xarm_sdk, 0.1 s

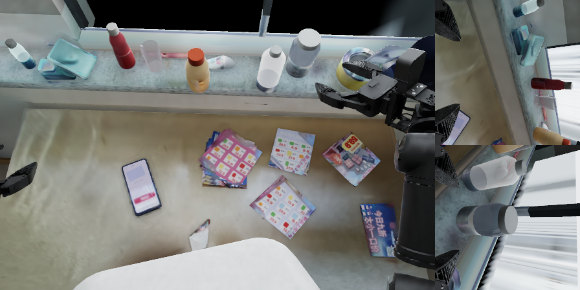R 618 -267 243, 69 59 -42, 64 -76 -1, 92. L 374 444 236, 74 -32 -59, -39 -92 1, 92. Camera 159 -12 895, 36 2 -93, 5 -100 0
right.set_servo_cartesian([618.5, -266.6, 243.2, -178.8, -65.0, 39.0])
right.set_gripper_position(845)
left.set_servo_cartesian([373.8, 444.2, 236.3, 179.4, -54.1, -22.6])
left.set_gripper_position(850)

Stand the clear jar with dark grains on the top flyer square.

right.set_servo_cartesian([646.5, -246.2, 237.3, -179.3, -65.1, 39.7])
right.set_gripper_position(848)
